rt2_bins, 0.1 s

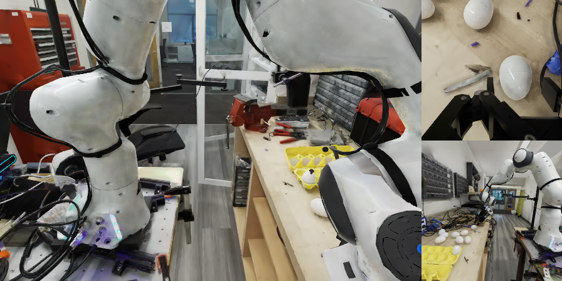R 566 -185 58, 46 45 -77, 68 -73 -1, 59. Camera 207 -469 497, 4 89 -44, 100 -4 2

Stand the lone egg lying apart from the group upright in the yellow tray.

0 129 129 125 128 128 129 85
